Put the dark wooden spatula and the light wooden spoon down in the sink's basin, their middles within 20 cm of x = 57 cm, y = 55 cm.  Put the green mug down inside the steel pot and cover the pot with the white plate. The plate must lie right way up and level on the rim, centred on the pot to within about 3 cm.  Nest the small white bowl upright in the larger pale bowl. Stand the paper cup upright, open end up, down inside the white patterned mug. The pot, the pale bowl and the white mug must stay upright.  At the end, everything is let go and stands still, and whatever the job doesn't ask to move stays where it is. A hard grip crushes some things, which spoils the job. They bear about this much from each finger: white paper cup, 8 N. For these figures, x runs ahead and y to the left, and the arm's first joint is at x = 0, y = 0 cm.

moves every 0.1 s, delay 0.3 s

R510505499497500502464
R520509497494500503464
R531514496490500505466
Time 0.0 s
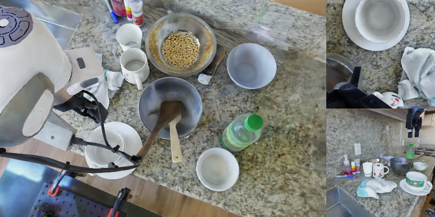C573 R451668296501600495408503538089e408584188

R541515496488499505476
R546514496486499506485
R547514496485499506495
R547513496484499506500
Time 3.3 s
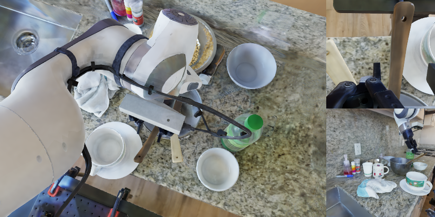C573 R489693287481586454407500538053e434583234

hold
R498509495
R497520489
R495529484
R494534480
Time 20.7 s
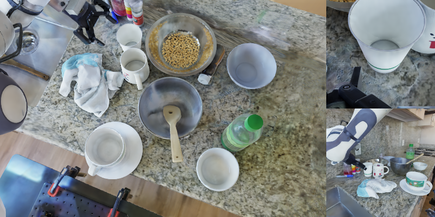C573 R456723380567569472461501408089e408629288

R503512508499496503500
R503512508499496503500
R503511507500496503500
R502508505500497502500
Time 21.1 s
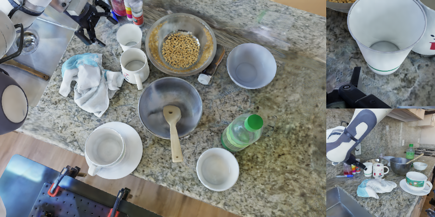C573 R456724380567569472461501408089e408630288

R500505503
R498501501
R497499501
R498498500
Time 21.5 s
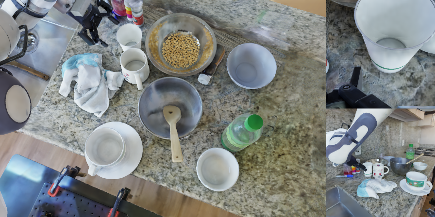C573 R458727381567570474464500407089e409631288

hold
hold
R500499498
R500499498
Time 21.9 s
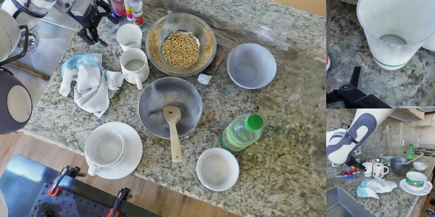C573 R457727382566570475464500407089e409631289

R500499498
R500499498
R500499498
R511507497
R521515496
R528518494
R530519494
R526514493
R521509493
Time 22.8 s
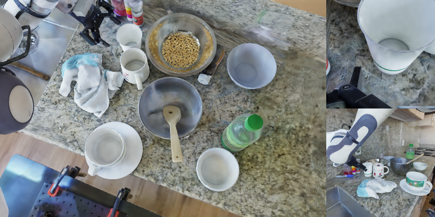C573 R460728381566570474464500407089e410631289

R518505493
R517502492
R512500493500499500493
R507499494500499500493
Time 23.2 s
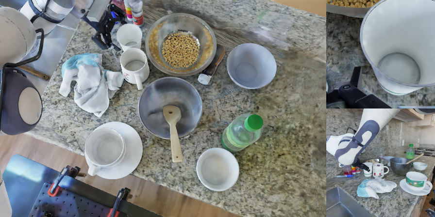C573 R468732380566570474463500407089e414632289

R503498495500499501495
R501497496
R501497496
R501497496
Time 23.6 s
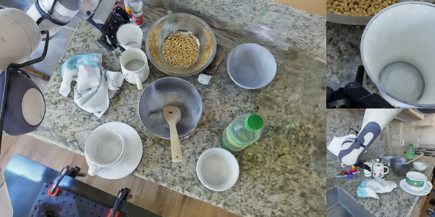C573 R472733379566570474463500407082e415632289

R500498496
R499499497
R498500498
R498501500
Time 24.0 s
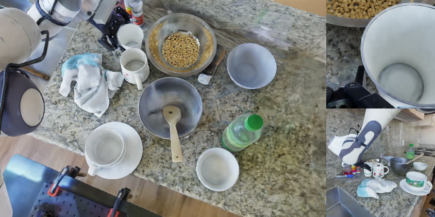C573 R472732378566571474464500407082e415631289

R498494501
R499488501
R500482501
R500479500
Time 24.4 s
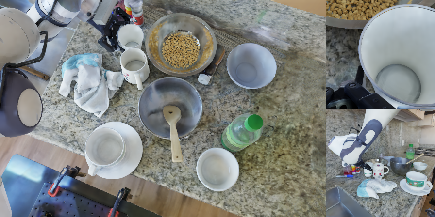C573 R472732378566571474464500407082e415629288

R500471498
R500465496
R496450494
R493437492498502499500
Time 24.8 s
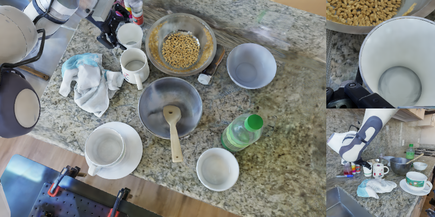C573 R472727379566571476465501406082e415626287

R487429490497502499500
R483425488497502499500
R481437478498505499500
R481449469498508499500
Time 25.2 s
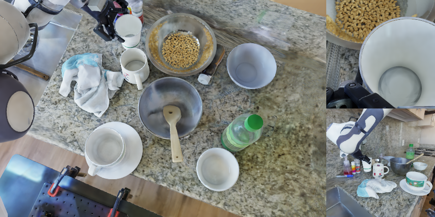C573 R471711380566571476465501406082e414620283

R484470458498511500500
R487485452498514500500
R488497449499517500500
R488503449500518500500
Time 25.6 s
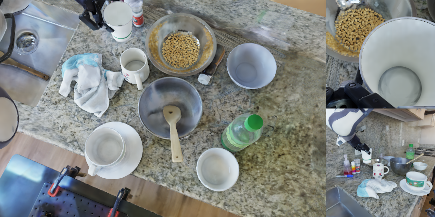C573 R466693374566571473462500407082e413611277

R489503462500514500500
R489502465500512500500
R488501468500511500500
R488501469501510500500
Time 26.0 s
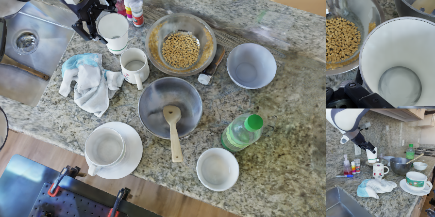C573 R464693363562570466452499412082e412606273

R489499475501509499500
R489499479501507499500
R489498482501506500500
R490499485501506500500
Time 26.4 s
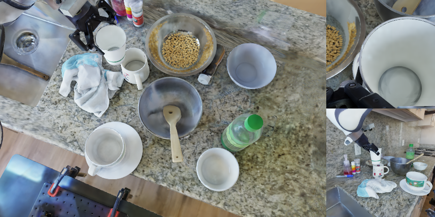C573 R462695355560570461447499415082e412603270

R490499487501505500500
R491499488501505500500
R491499489502505500500
R491499490502505500500
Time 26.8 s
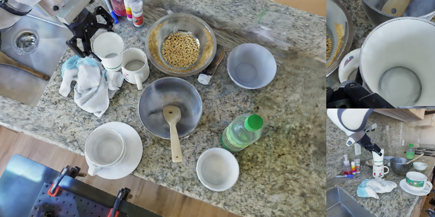C573 R461695350559570460445499417082e412600267

R492499494502504500500
R492499497502504500500
R493498500502504500500
R494498501503504500500
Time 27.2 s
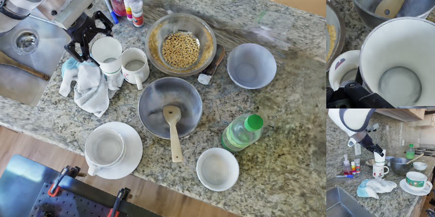C573 R460696347559570458444498417082e412599266

R494498502503504500500
R494498502503504500500
R495498502502503500500
R497499502
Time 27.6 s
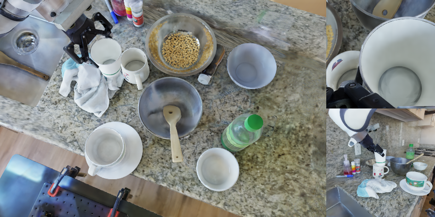C573 R459696346558570458443498418082e412598265

R499499502
hold
hold
hold
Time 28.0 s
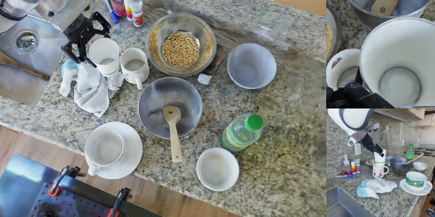C573 R458696346557571459441500419082e412598265

hold
hold
hold
hold
hold
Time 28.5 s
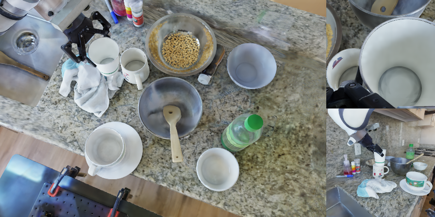C573 R458695346557571459441501419082e412598265

hold
hold
hold
hold
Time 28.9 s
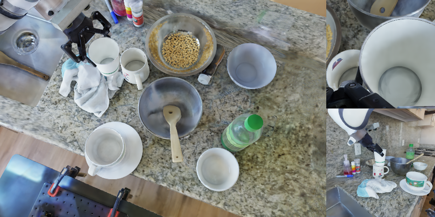C573 R458695346557571458441500420082e412598265

hold
hold
hold
hold
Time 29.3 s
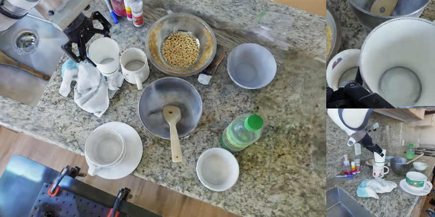C573 R458695346557570458441500420082e412598265

R510500505
R520500510
R529501516
R535502520
R537502522
R537503524
R532503523
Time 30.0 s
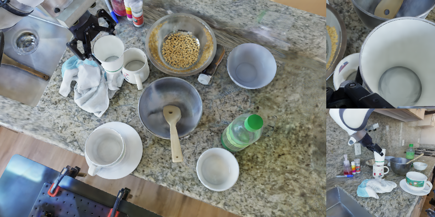C573 R463695348556571457440500420082e414600267

R527503522
R518504517
R510504512
R505506509
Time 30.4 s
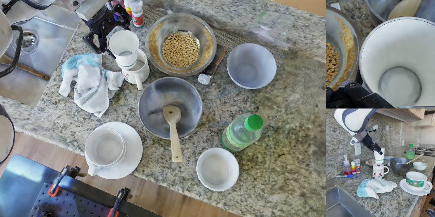C573 R474696353556571456439499421082e417604272

R503507507
R503511506
R503515506
R503518506501497499500
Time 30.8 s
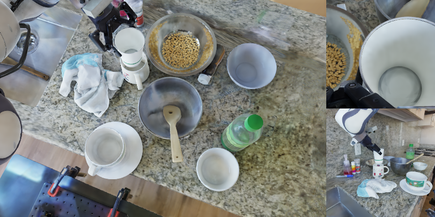C573 R475697355556570456439499421082e418607274

R503520507502497499500
R503521507502498499500
R503521506503498499500
R502525506503499499500
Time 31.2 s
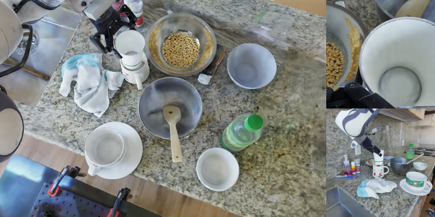C573 R475701355556570455440498420082e418608275

R502526505504499499500
R502523504504499499500
R501522503504499500500
R501519502504499500500
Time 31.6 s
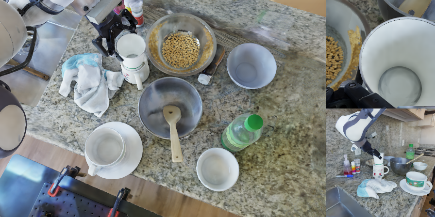C573 R476706355557569455440497420082e418610277

R500517501504500500500
R499516501504500500500
R499516500504500500500
R499516500504499500500
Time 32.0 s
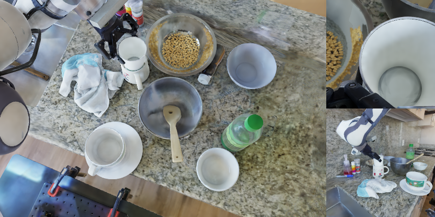C573 R476712356557569455441497419082e418613279

R499516500504499500500
R499513500504499500500
R499510500504500500507
R499507500504500500507
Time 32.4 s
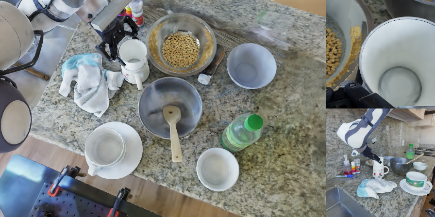C573 R476715355557569455441497420082e418614280

R499506500504500500505
R499506500504499500500
R498506501504499500500
R498504499503499500500
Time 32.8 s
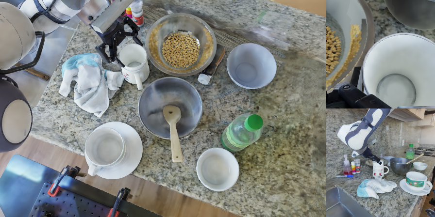C573 R476716355557569455441497420089e418614280

R499501498
R500497498
R500495498
R500495499
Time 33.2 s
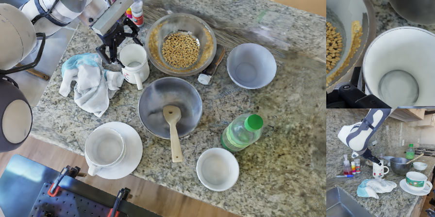C573 R476719356557570457441499419089e418614280

R500497499
hold
hold
R502500500
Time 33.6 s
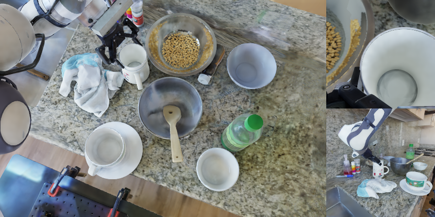C573 R475718355556571458441499419089e418613279

hold
hold
hold
hold
